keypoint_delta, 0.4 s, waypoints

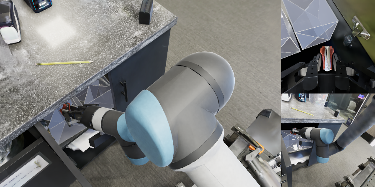R -242 825 413, -78 47 42, -62 -43 -66, 26. Camera 714, 0 86 50, 100 0 0

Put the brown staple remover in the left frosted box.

R458535527476482477512513504
